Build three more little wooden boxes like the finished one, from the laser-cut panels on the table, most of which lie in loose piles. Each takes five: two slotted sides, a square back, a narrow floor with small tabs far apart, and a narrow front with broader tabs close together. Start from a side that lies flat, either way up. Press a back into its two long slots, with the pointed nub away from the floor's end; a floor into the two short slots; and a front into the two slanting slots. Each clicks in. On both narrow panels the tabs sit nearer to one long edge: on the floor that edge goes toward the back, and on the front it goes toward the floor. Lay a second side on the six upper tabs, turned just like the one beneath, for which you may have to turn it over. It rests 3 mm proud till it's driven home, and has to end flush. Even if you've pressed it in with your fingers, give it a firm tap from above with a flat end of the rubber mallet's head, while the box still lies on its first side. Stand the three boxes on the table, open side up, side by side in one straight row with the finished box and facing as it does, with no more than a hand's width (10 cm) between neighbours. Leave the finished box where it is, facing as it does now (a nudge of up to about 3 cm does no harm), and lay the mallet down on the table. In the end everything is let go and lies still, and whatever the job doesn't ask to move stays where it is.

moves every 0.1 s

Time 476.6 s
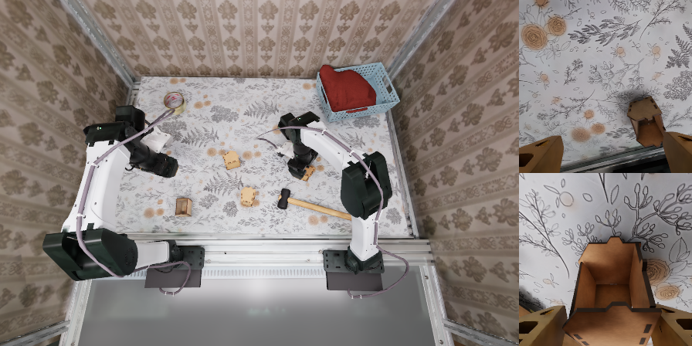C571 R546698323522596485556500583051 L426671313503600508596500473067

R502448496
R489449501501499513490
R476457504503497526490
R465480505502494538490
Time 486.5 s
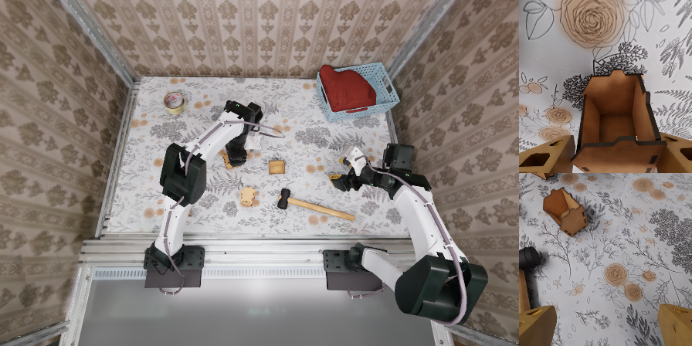C571 R567678317438566543558502581065 L478700336477597492532500405051

L500501500499500500492
L500501500499500500492
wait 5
L500502498
L499502498
L499502498
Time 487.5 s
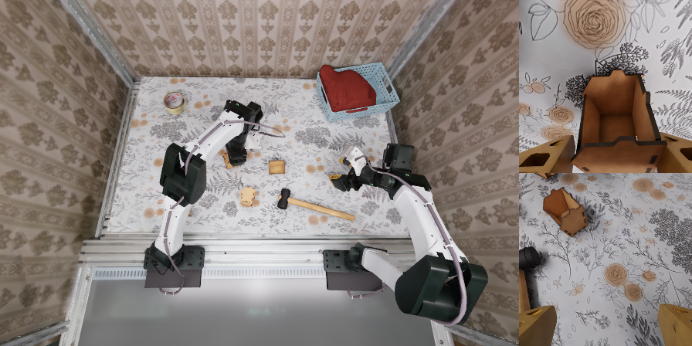C571 R567678317438566543558502581065 L478700336477597493532500405051

L499502498
L500502499
hold
hold
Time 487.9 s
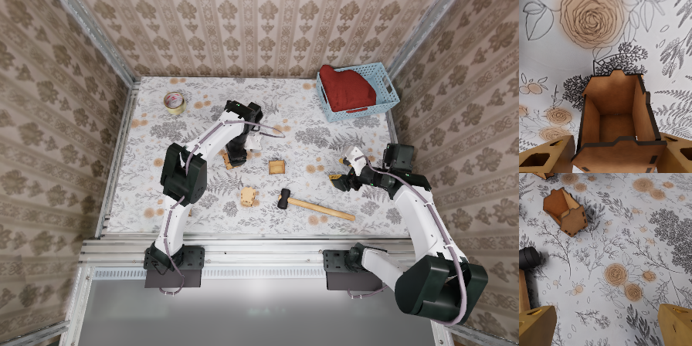C571 R567678317438566543558502581065 L478700336477597492532500405051

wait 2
L500493500
L500487500
L499470498501500499490
L497456495502500499490
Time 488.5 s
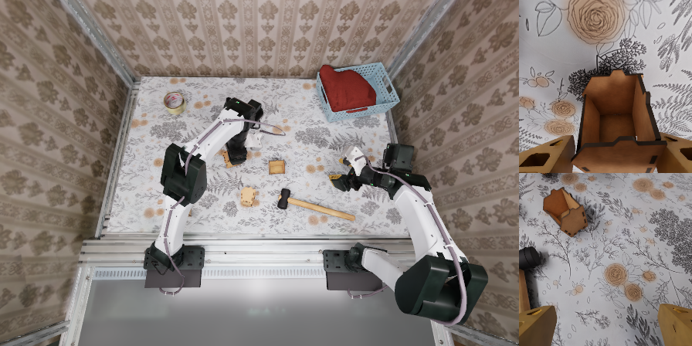C571 R567678317438566543558502581065 L478696337477597492532500405051

L498442500511497493490
L499430506520495488490
L496444525529487482490
L494467542533479478490
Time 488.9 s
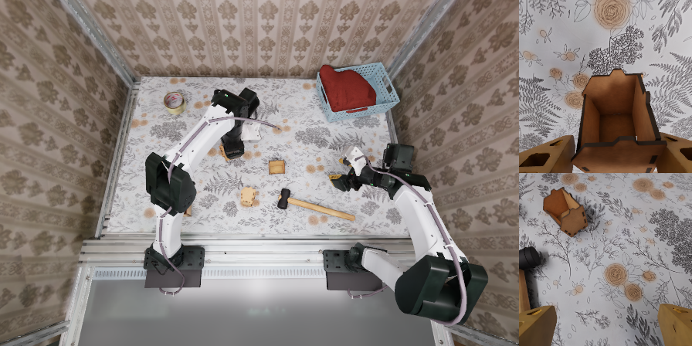C571 R567678317438566543558502581065 L477681338486599507536511407051

L489496560534473476490
L489510572535470474490
L489507576538470472490
L489494578543470470490
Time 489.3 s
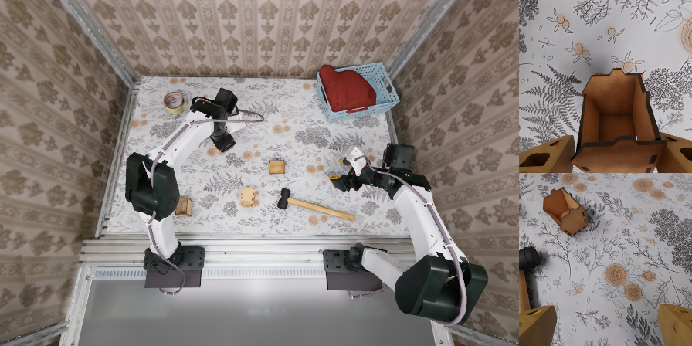C571 R567678317438566543558502581065 L468691351495597525562523425051

L484479578547471468490
L479470576549471468490
L472462569550472468490
L467456563551473468490
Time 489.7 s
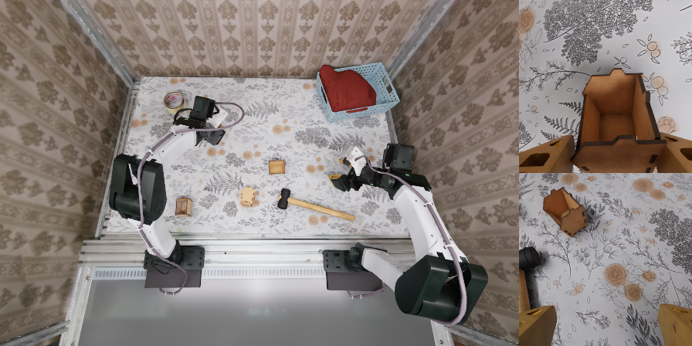C571 R567678317438566543558502581065 L458696363502587550583526451051

L461448552553475469490
L455445544554476470490
L452440529555478471490
L451433519557480473490
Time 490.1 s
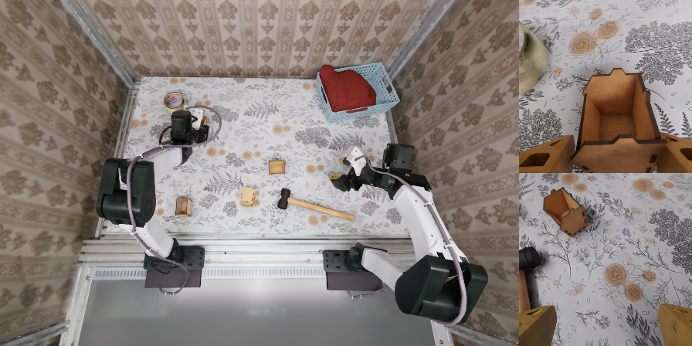C571 R567678317438566543558502581065 L443698370501565576597517484051

L460447510551485478490
L469461506545489483490
L484479507535494488490
L495495506526498492490
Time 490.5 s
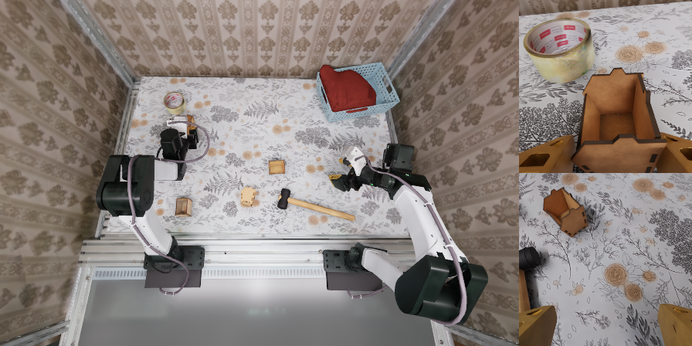C571 R567678317438566543558502581065 L430701369495540591600505504051

L501493507522500494490
L502498503517501496490
L501500499512501497490
L501502496508501497490
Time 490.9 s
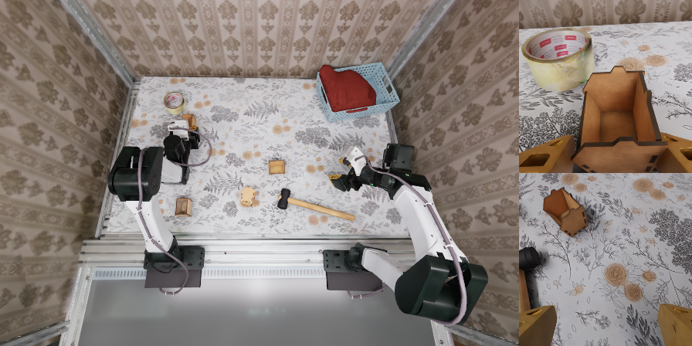C571 R567678317438566543558502581065 L430703372495528596600502504051

L501501495505501498490
L501501494503501498490
L501501494502501498490
L501501493
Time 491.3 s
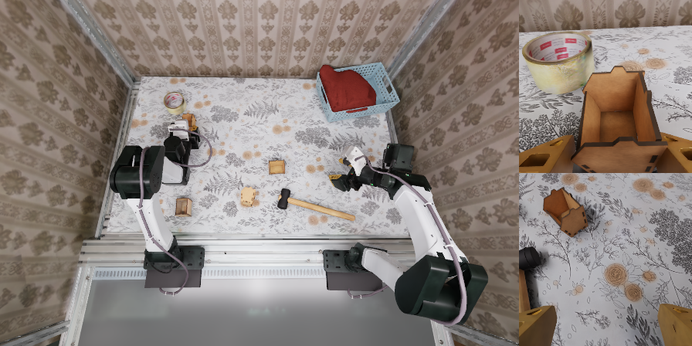C571 R567678317438566543558502581065 L431703372495527596600502504051

L501501493
L501501493
L501501494
L501501495
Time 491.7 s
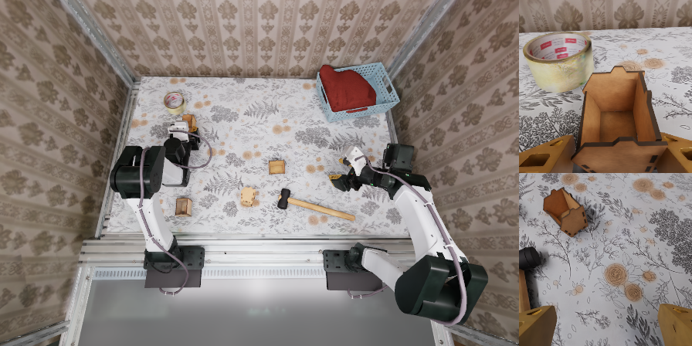C571 R567678317438566543558502581065 L431703371496525597600501504051

L500501497
hold
hold
hold
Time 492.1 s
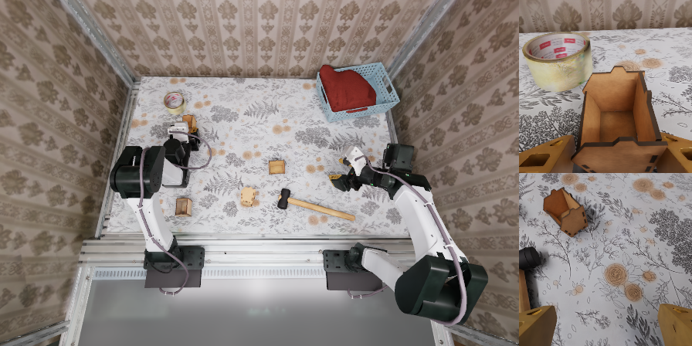C571 R567678317438566543558502581065 L431703370497525597600501503051

hold
L499501500500500500515
L500501500500500500515
L500500500500499500511
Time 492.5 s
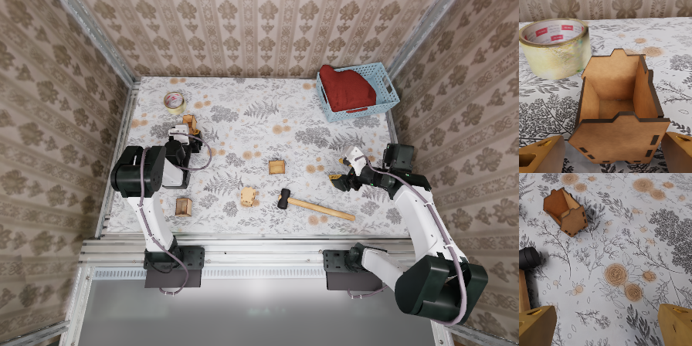C571 R567678317438566543558502581065 L431706369497529596600500503064

L499490504503499500500
L499484506505499500500
L499484506505499501500
L499485506505499501500
L499485506505499501500
L500483500505500501500
L500482493505500501500
L501476477502500501500
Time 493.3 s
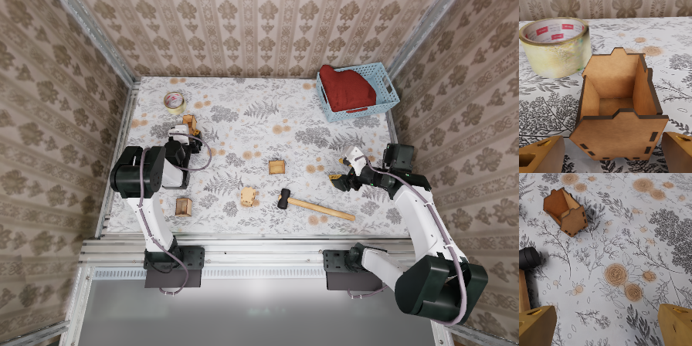C571 R567678317438566543558502581065 L431705368497529596600500503064

L502473461499500501500
L514465471492503498509
L526463487485506496509
L550483500473511493505
